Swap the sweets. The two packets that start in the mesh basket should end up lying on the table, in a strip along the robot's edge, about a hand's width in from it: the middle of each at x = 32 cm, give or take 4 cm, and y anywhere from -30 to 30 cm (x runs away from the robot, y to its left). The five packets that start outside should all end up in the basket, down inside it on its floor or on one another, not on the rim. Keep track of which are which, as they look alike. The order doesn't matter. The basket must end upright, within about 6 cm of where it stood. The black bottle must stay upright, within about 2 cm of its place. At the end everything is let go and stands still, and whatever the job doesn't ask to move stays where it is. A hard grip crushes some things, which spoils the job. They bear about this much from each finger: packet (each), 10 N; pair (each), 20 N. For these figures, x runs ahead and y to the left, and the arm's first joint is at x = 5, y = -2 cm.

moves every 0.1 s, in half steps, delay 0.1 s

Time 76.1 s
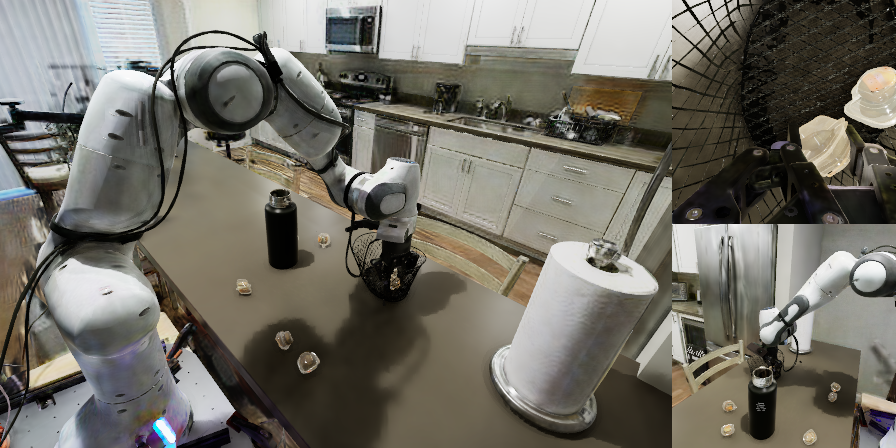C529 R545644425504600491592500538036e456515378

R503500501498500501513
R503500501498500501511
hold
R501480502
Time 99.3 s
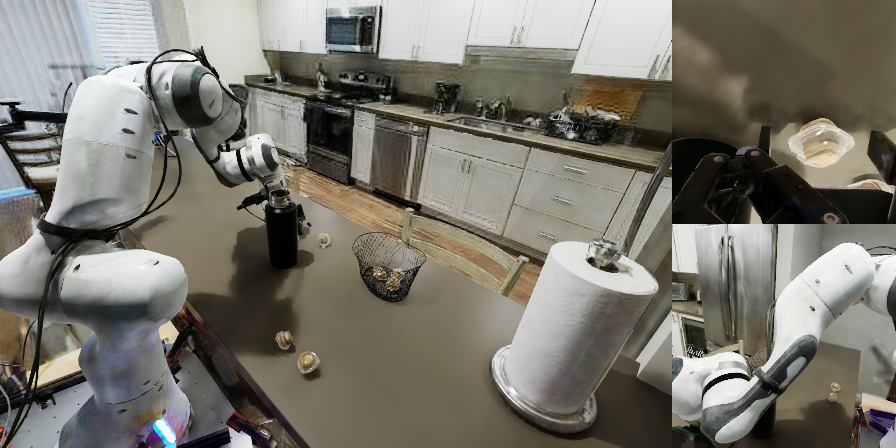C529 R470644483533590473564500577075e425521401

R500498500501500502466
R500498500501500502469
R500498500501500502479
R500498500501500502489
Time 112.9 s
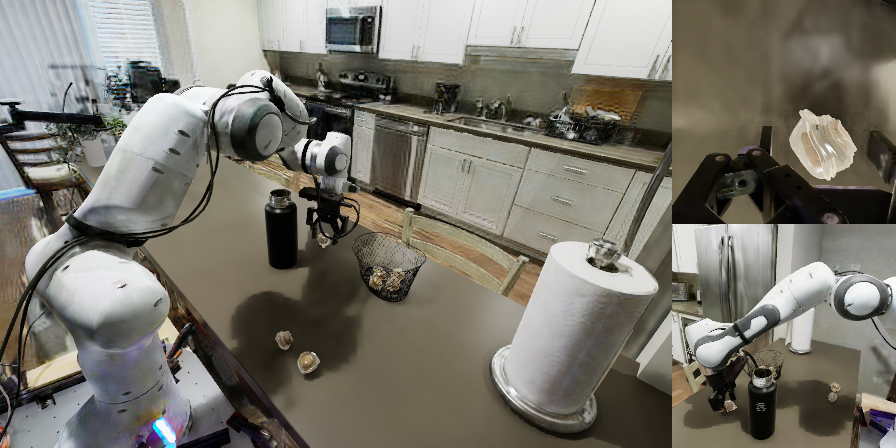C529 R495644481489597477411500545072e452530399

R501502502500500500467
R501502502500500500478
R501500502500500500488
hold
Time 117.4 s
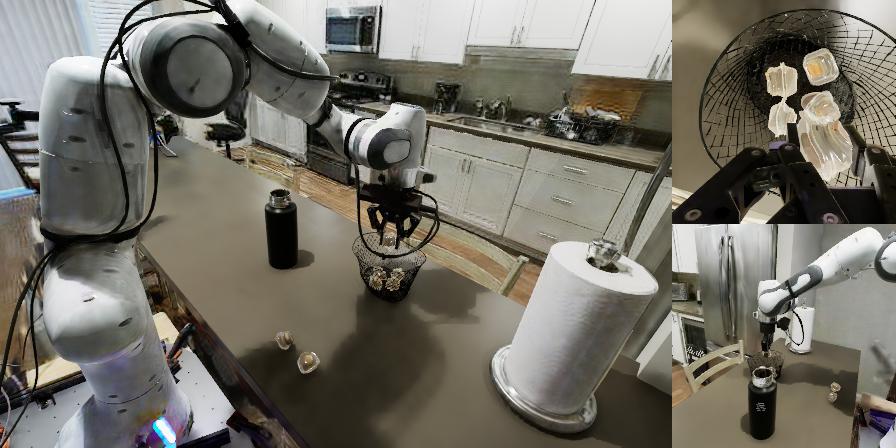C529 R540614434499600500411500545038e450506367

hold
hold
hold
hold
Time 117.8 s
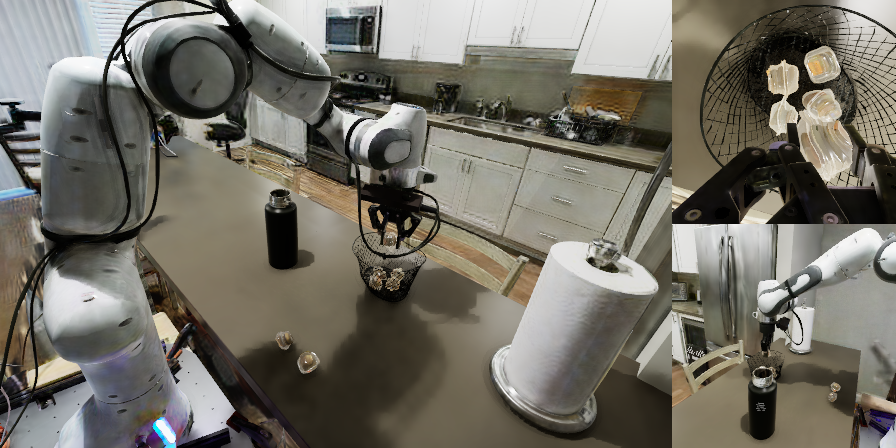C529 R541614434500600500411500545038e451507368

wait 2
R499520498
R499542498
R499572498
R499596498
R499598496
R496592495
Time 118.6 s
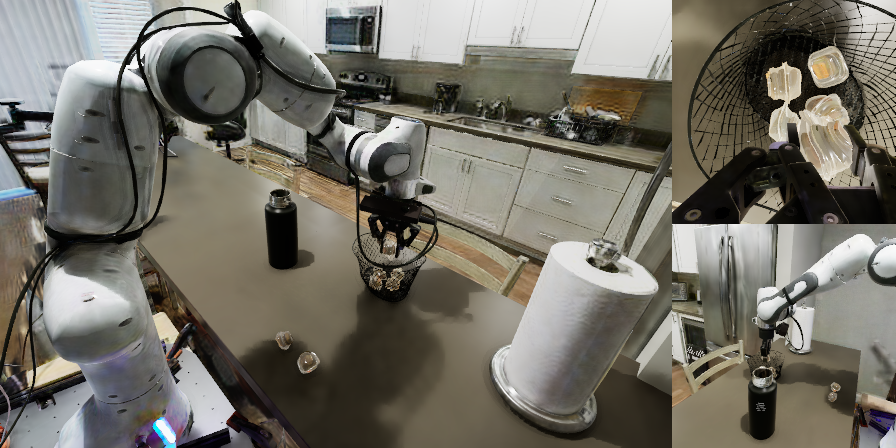C529 R541624434499600500411499545038e453509370

R496570495
R496552495
R496528495
R496512495
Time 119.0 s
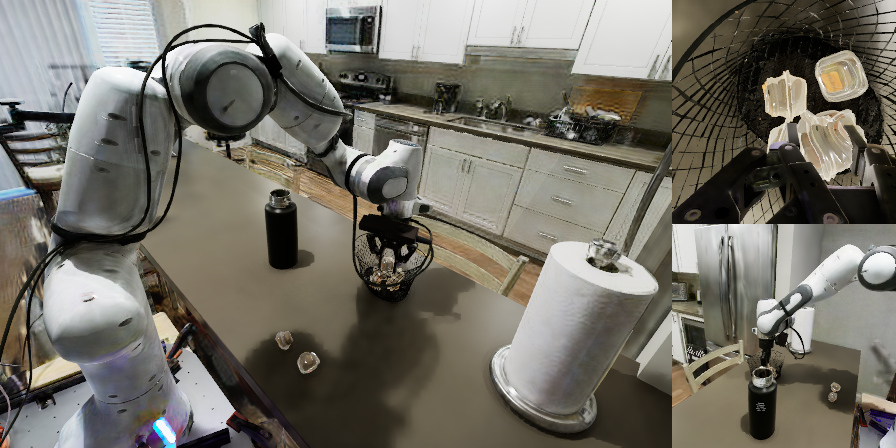C529 R541635434499600499411499545038e457512372

R496502495
R496498495
R494498494
R494498494
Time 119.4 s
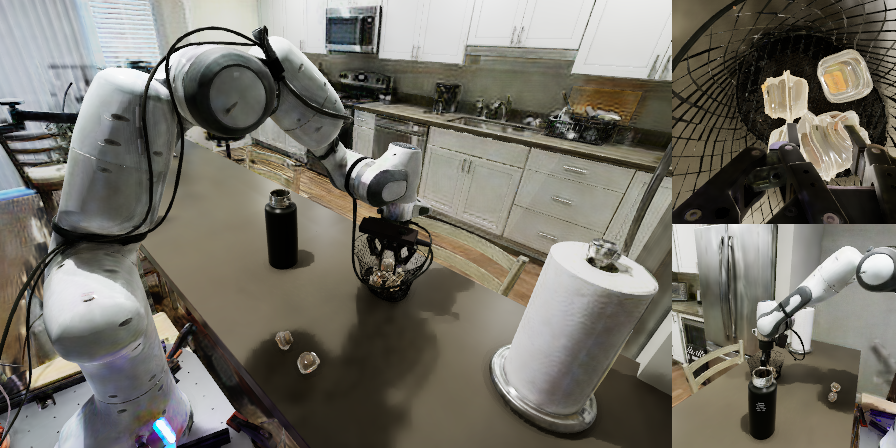C529 R541636435499600500411499545038e458513373

R494496494
R496494495
R497492497
R497494497
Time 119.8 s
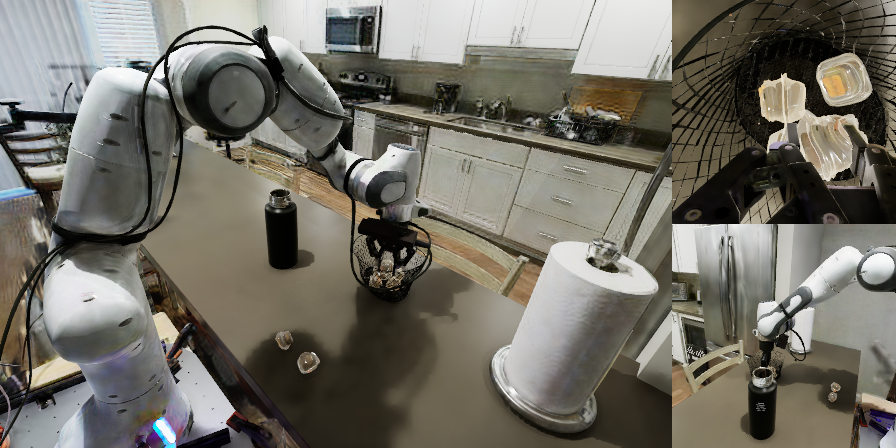C529 R541637434499600500411500545038e457513373

R497496499
hold
hold
hold
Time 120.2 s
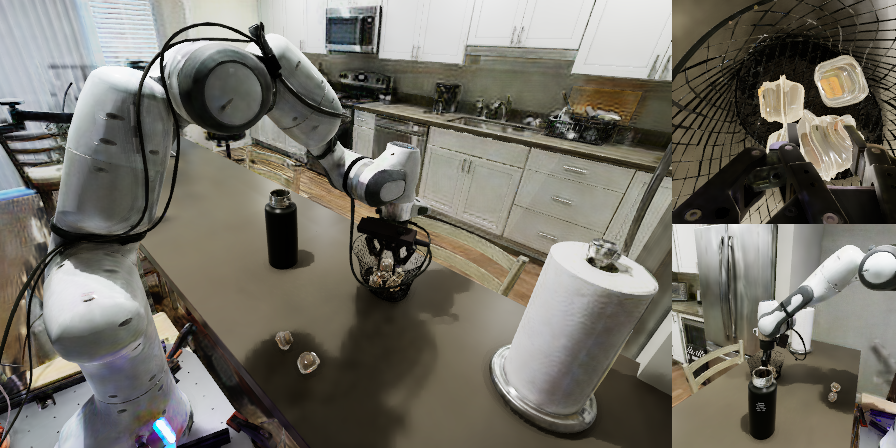C529 R541636434500600500411500545038e457512372

hold
R503502501500500500515
R503502501500500500515
R503502501500500500512
hold
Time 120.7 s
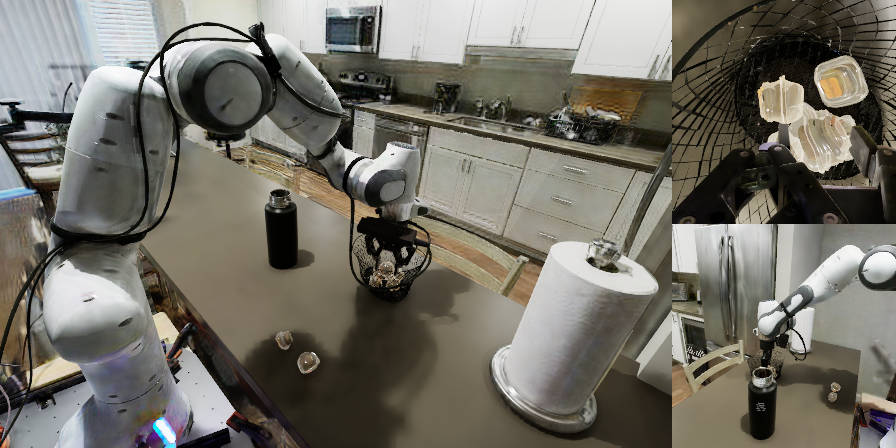C529 R540636434500600500411500545052e457512372

R503484501
R503468501
R503428501
R500392500
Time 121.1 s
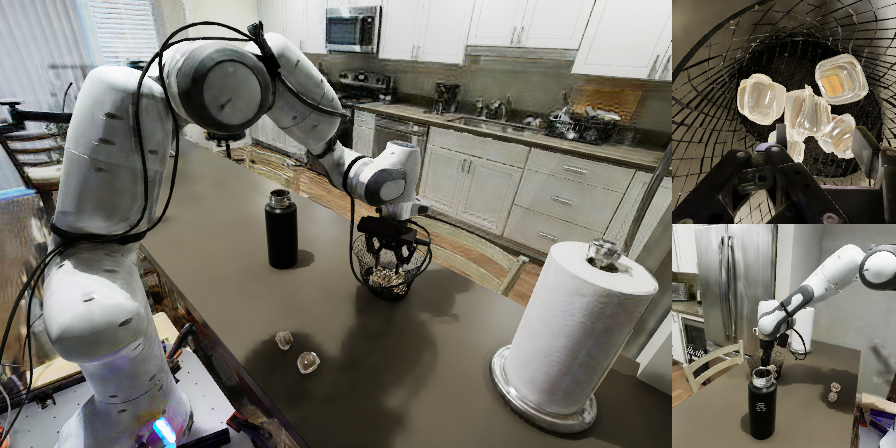C529 R541634434500600500411500545054e456511371

R497366497
R494354496
R492376494
R492404494
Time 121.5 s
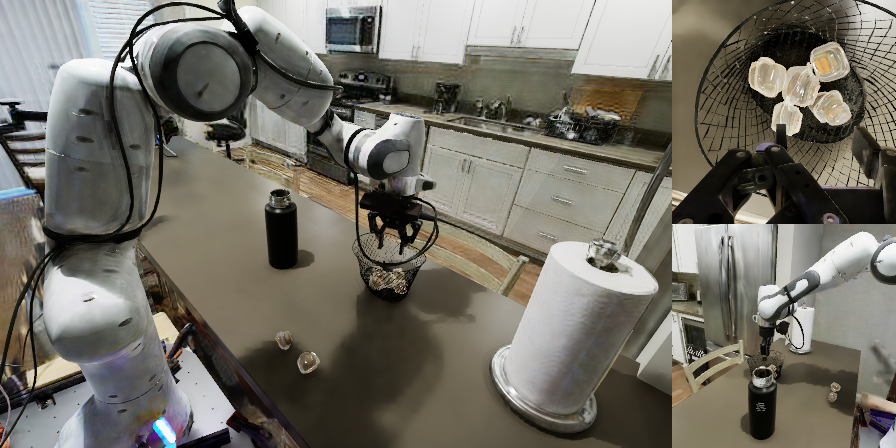C529 R542617435501600501411501545054e451507368

R494446494
R494478496
R497496497
R497500497
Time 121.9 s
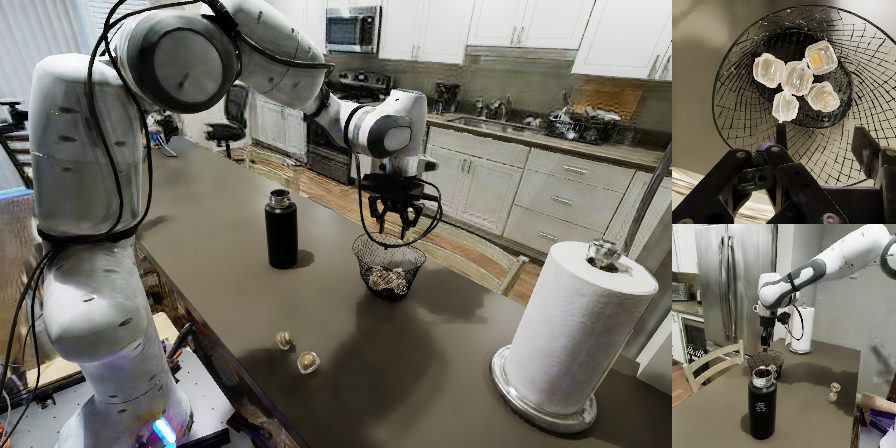C529 R541607434502600501411501545054e448505365

hold
hold
hold
hold
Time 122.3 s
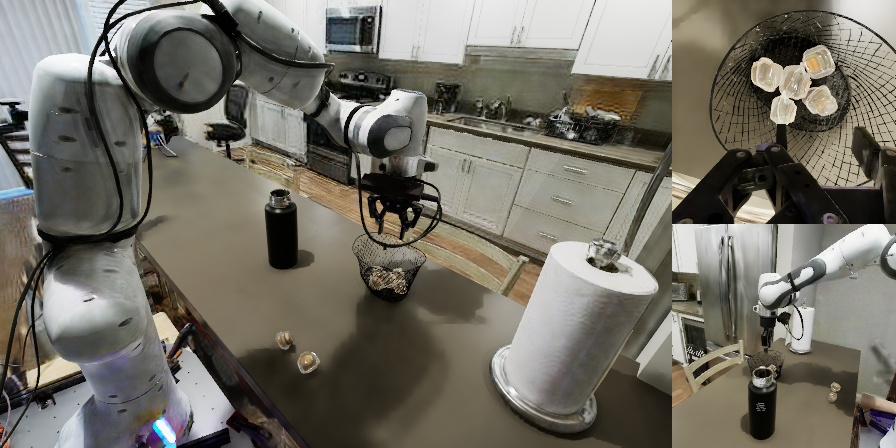C529 R540607434500600500411500545054e448505365

R505500502
R505502502
R505504502
R503504501
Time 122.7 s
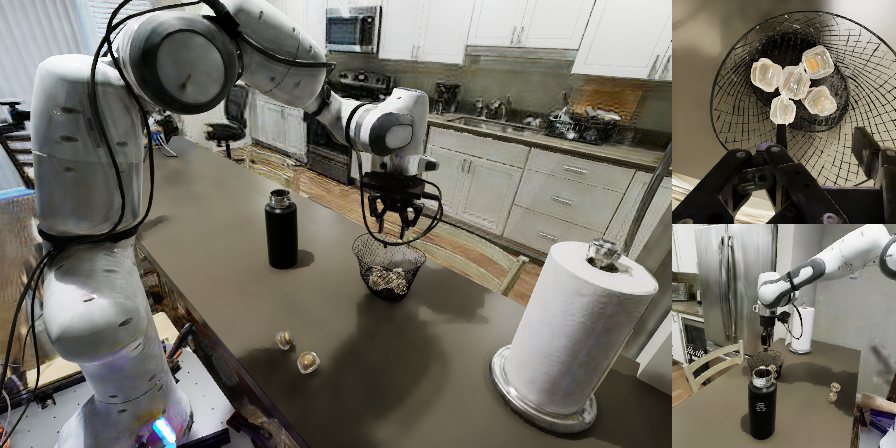C529 R540607434500600500411500545054e448505366

hold
hold
hold
hold
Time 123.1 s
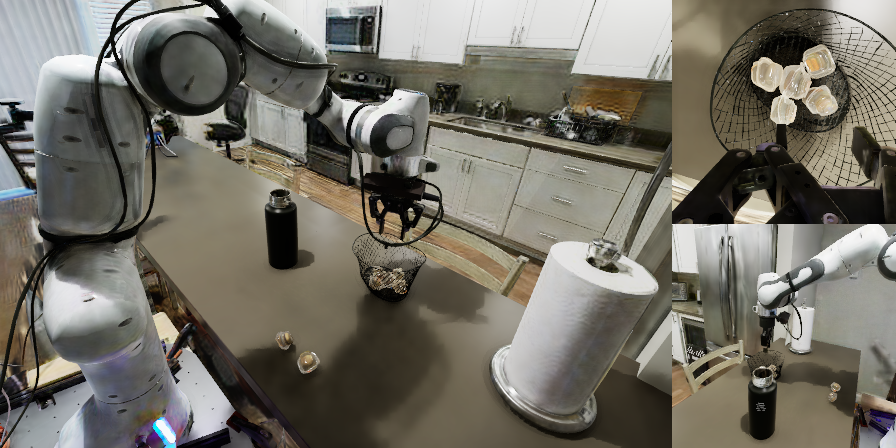C529 R541608434499600500411500545054e449505366

hold
hold
hold
hold
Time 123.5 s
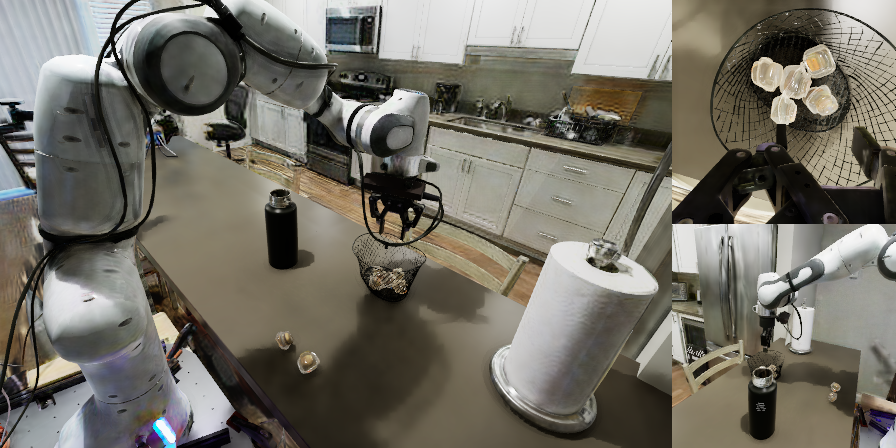C529 R541607434499600500411500545054e449505366

hold
hold
hold
hold
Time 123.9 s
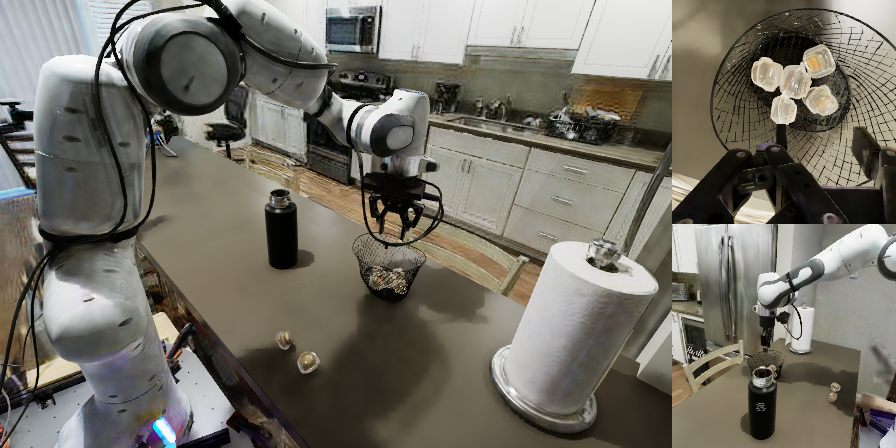C529 R541607434499600500411500545054e449505366

hold
hold
hold
hold
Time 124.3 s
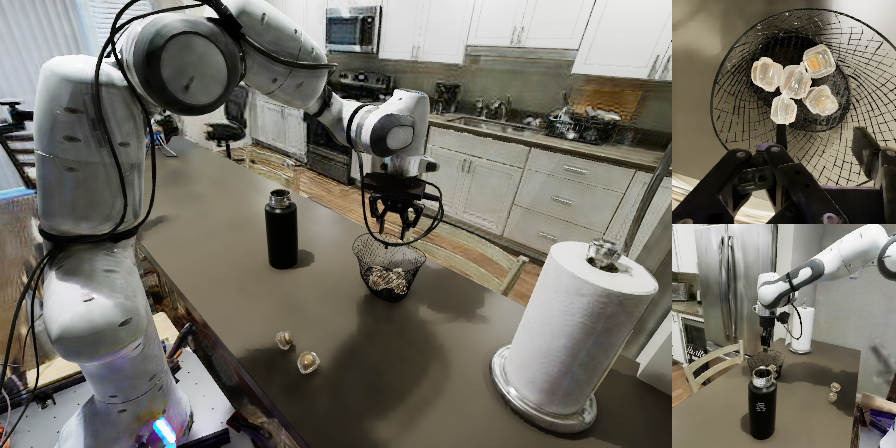C529 R541607434499600500411500545054e449505366

done
